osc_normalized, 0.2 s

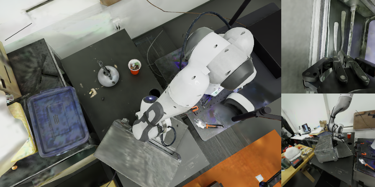R 508 139 68, 33 49 -81, 68 48 56, 16. Camera 537 122 1187, -13 -23 -97, -87 50 0

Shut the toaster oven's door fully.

[0.000, 0.000, 0.000, 0.000, 0.000, 0.000, 0.63]
